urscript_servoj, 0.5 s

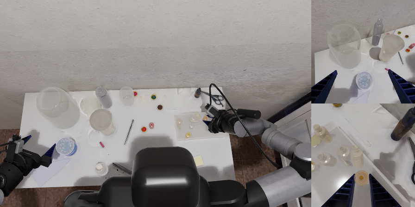R joints -52 -86 80 -104 -112 16 -136, 382 -259 27, 39 51 -77, 79 -61 0, 28. L joints 65 50 69 -129 126 52 136, 245 423 282, 77 -30 -56, -35 -94 2, 103. Camera 42 -5 1254, 33 -1 -94, -4 -100 0
servoj([-0.9044, -1.4971, 1.3977, -1.8227, -1.9623, 0.2794, -2.3675]) # right
rq_move(185) # right
servoj([1.1363, 0.8651, 1.1972, -2.2491, 2.2068, 0.8997, 2.3784]) # left
rq_move(0) # left

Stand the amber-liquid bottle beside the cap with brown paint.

servoj([-0.9830, -1.6103, 1.3923, -1.9313, -1.9486, 0.3355, -2.2747]) # right
rq_move(222) # right
